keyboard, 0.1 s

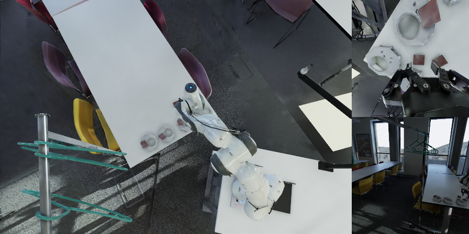R 81 1379 448, 0 100 -1, -96 0 29, 65. Camera 1442, 0 97 26, 100 0 0

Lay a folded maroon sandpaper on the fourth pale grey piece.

-
